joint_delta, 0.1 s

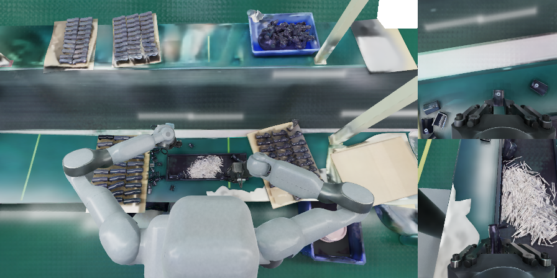R joints -1 21 -62 123 24 -36 -43, 282 -110 68, -5 41 -91, 99 10 -1, 17. L joints -17 -47 77 -94 -137 35 -54, 475 162 37, 17 -3 -98, -15 -99 1, 19. Camera 74 -41 1285, 33 1 -94, 0 -100 -1

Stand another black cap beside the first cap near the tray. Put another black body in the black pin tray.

R496557508491522456528483 L512476508543529508533481
